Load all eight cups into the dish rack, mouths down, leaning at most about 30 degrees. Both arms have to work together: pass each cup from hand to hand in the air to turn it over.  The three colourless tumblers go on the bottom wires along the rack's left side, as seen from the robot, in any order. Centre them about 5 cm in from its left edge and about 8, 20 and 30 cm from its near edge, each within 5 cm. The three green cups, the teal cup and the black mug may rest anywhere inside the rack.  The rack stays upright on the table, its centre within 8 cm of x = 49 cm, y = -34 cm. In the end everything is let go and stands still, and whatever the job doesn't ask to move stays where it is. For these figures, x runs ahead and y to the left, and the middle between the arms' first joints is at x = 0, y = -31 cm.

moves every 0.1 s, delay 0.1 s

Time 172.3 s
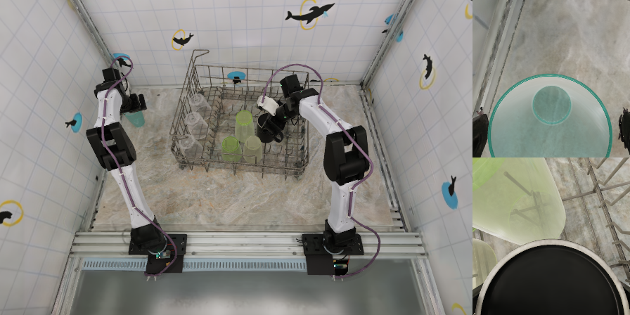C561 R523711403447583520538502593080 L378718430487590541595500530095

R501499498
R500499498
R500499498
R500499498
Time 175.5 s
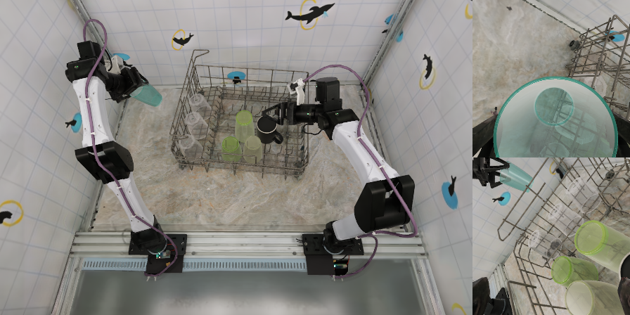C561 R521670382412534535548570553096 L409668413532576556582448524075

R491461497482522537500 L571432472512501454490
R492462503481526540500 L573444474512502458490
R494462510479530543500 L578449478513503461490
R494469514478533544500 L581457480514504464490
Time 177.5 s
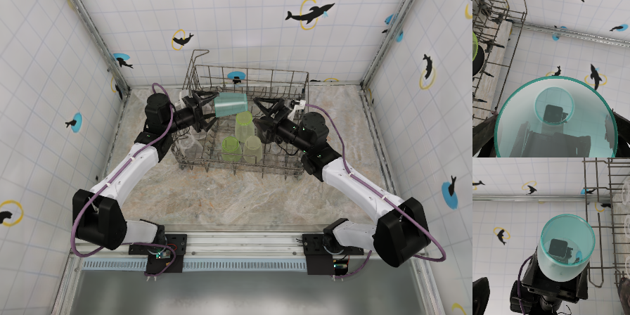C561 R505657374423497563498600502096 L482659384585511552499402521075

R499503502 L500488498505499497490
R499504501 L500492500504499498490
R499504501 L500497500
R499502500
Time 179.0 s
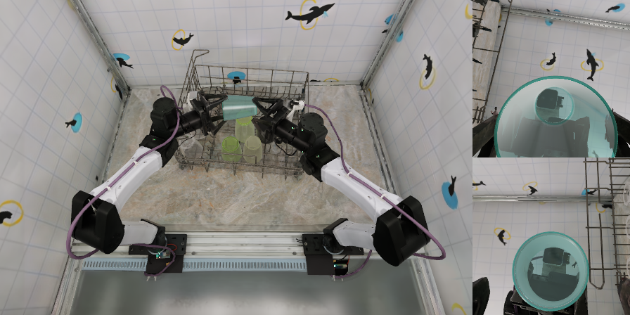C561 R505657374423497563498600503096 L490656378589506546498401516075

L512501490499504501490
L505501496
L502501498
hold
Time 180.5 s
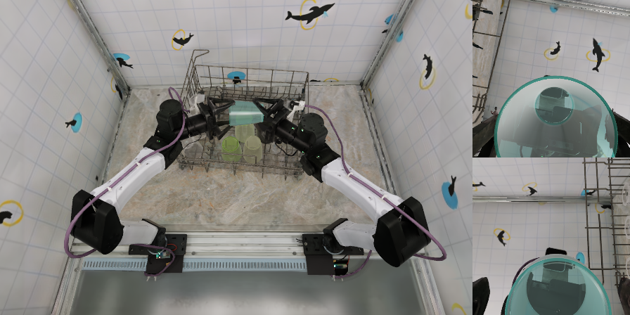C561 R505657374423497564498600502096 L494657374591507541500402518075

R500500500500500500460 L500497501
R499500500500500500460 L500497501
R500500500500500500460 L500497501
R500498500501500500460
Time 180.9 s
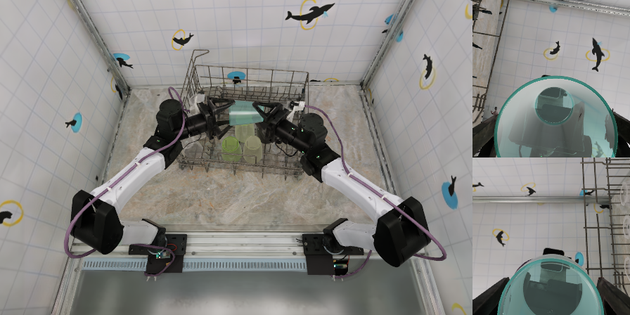C561 R505658374423498564498600501064 L494656374591507541500402518075

R500498500501500500460
R499498500501500500460
R499498500 L500498500501500500522
R500498500 L500498500501500500522
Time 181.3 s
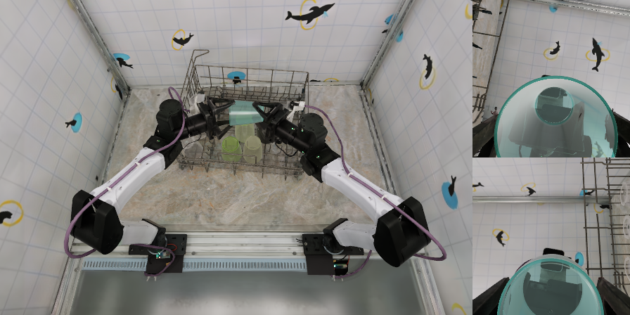C561 R505658374423498564498600501064 L494656374591507541500402518076

R500498500 L500499500501500500520
R500498501
R500498501 L500503500
R500498501 L500503500
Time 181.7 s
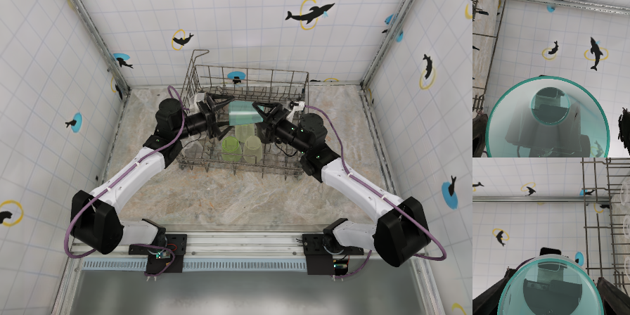C561 R505658373423498564498600501064 L494655374591506541499401516095

R500498501 L496508497498502500500
R500498501 L491513494497503501500
R500497501501499500490 L483504492499505501500
R500496501501499499490 L475496491501506500500
R499499498504495494490 L470499490501506506500
R498502495507490488490 L470507489499505511500
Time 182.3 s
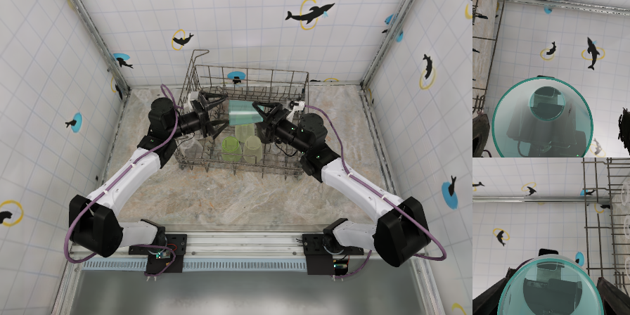C561 R505658373423498564499600502064 L489653374591505541499401514095

R499513488513480477490 L461514491494496510500
R503520484519472468490 L453520494489487507500
R508525483522470463490 L444513491488481498500
R510529483522469462490 L439507490489477491500
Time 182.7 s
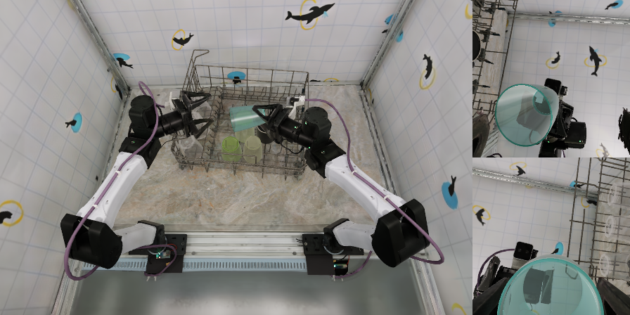C561 R508661373416508554519597516064 L475651373587510549505401511095

R512531486520471463490 L452507491490482491500
R515532489519474465490 L467505493492488492500
R517531490517475467490 L486507498494495496500
R518530489517475468490 L494511501494498498500
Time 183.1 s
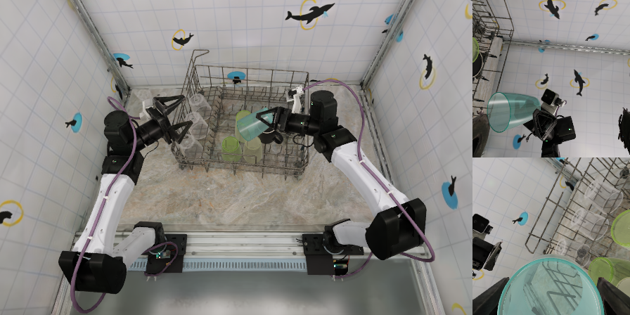C561 R514666373413529540546577544064 L461647370577504564496401511095

R521530491516476467490 L498513502494500499500
R523532491516476466490 L499513502494500499500
R524532490515474465490 L499513502494500499500
R527533490516473463490 L499513502494500499500
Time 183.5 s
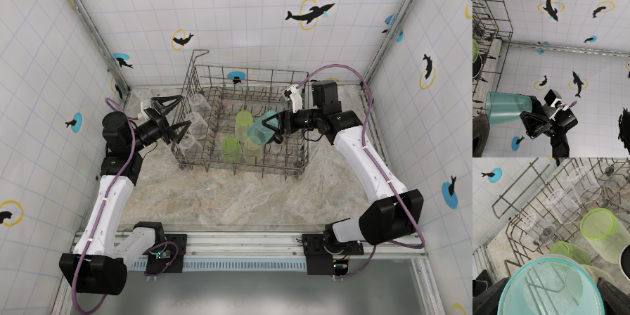C561 R521670374419549532556547569064 L460647369577503564496401510095

R528535492516470460490 L499513502494500499500
R529536492517469458490 L499513502494500499500
R521543500513476467490 L499513502494500499500
R513550505510483477490 L499513502494500499500
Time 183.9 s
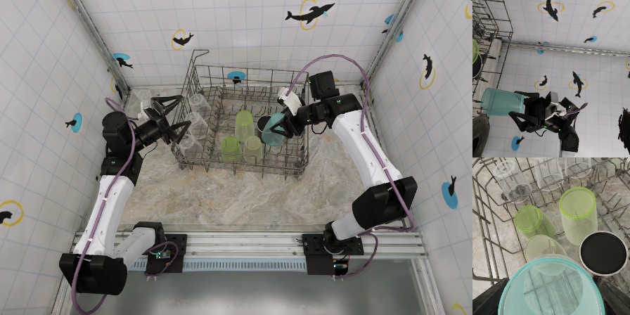C561 R528675377435571528546508588064 L460647369576504564496401511095

R504536501502491490490 L499511502495500499500
R496520497495496500490 L499507502496500499500
R493506498495498504490 L500504502
R493504497495499504490 L500503501
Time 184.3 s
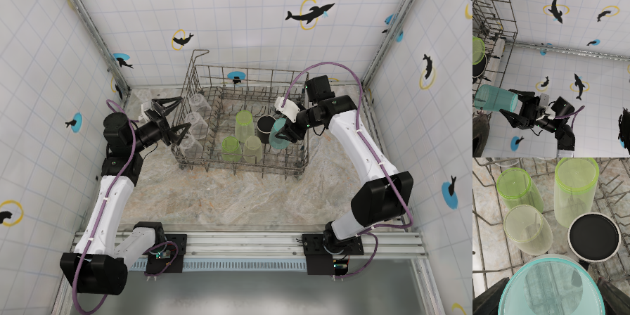C561 R532683378443577527539496592064 L459649370576505565495401515095

R493504497495499504490 L501502501
R493504497495499504490
R493504496494499504490
R493505496494499504490
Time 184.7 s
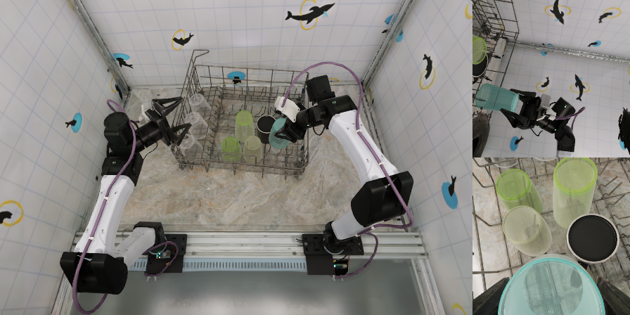C561 R532683379443577528539496592064 L459650370576506565494401516095

R494505496494499504490
R495504496495499503490
R496502496497499502490
R498500497
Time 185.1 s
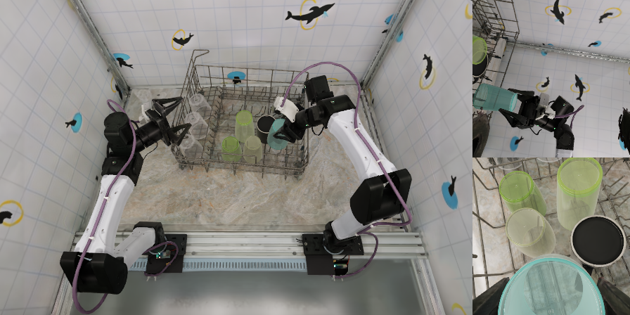C561 R530684378440576525538500592064 L459650370576506565494401516095

R499501497
R500501498
R501501498
R501501498
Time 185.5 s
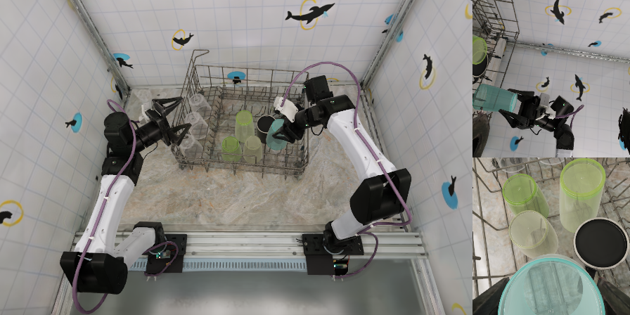C561 R530684378439576524538501593064 L459650370576506565494401516095

R501501499
R501501499
hold
hold
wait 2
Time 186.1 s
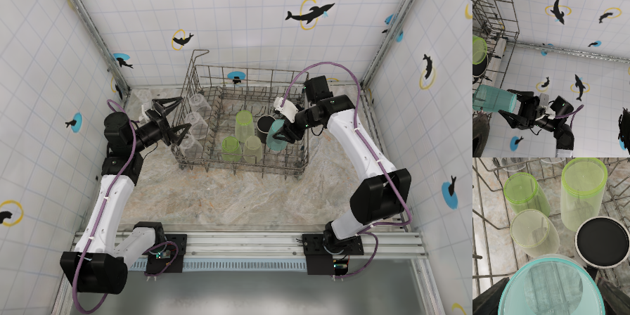C561 R530684378440576523538501593064 L459650370576506565494401516095

hold
R500504500
R499508500
R499512501501500500490
R499515503502501501490
R499518506504501501490
R498518508506501502490
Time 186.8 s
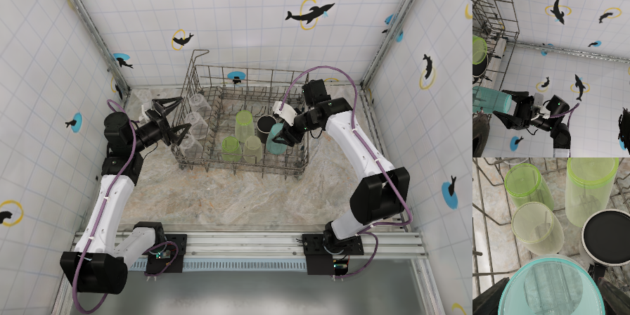C561 R530689376440577521537504593064 L459650370576506565494401516095

R498520509507500502490
R497520510508500502490
R497520509508500502490
R497521509507500502490
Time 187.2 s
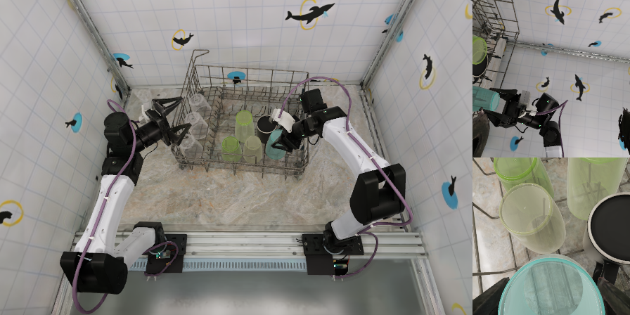C561 R530698376440577521538504593064 L459650370576506565494401516095

R498520508507500502490
R498520508506501502490
R498517507505501501490
R499514506504501501490
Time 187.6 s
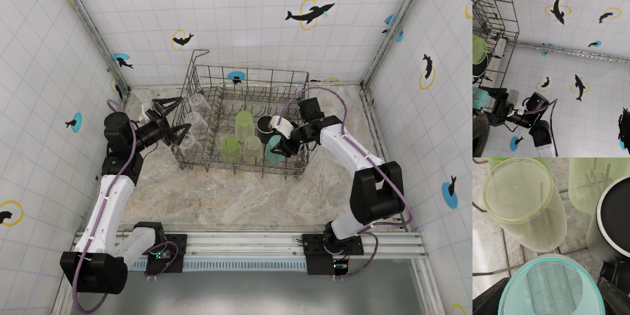C561 R529706376440577521537503593064 L459650370576506565494401516095

R499511506504500501490
R500512505503501501490
R500510503
R501507502501501500490
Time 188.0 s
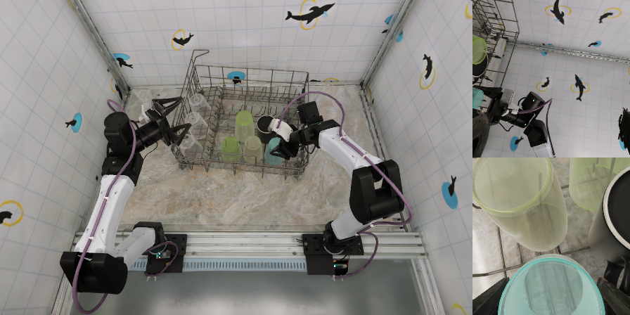C561 R529710376440577522537503593064 L459650370576506565494401516095

R500504503
R500502504
R500502504
R500501504
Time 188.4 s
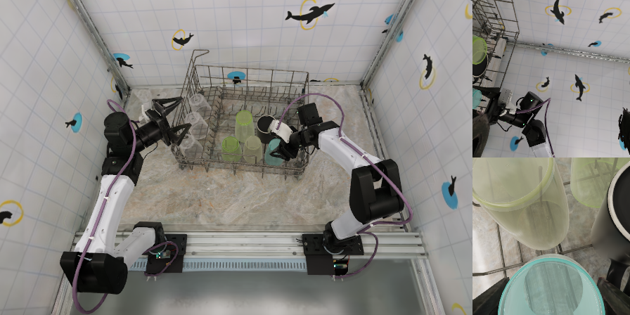C561 R529711376440577522537503593064 L459650370576506565494401516095

R500500504
R500501503
R501501503
R501502501
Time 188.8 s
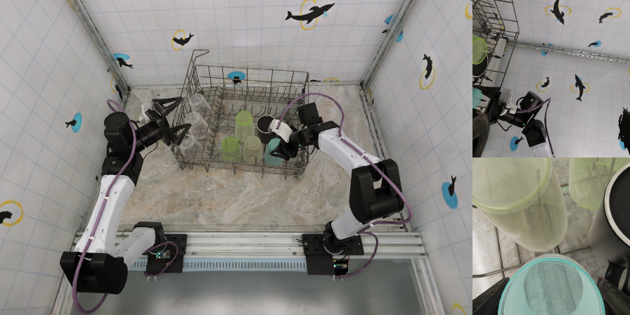C561 R529710377439576523538502593064 L459650370576506565494401516095

R501502500
R501502500
hold
hold
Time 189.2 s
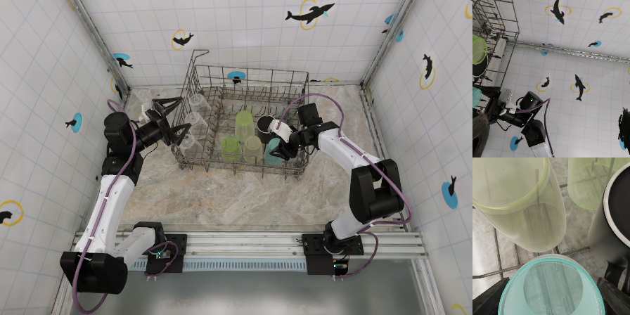C561 R529711377439576523538502593064 L459650370576506565494401516095

R501501500500500500516
R501501500500500500516
R501501500500500500514
hold
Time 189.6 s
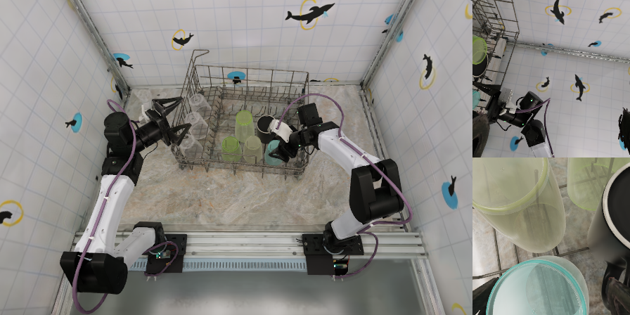C561 R529711377439576523538502593078 L459650370576506565494401516095

hold
hold
R503493498
R505485496500499500500
R510477488498498500500
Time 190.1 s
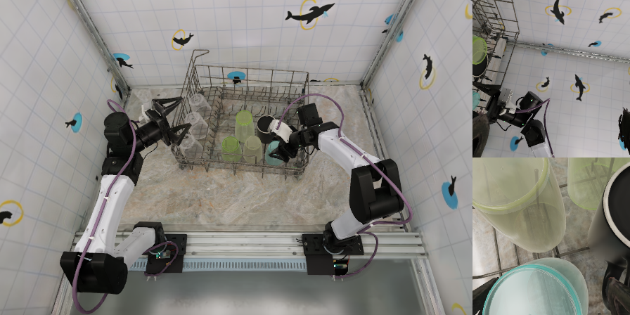C561 R529711377439576523538502593078 L459650370576506565494401516095

R514469480497497499500
R518457479498498500500
R519450477
R517450478500498502500
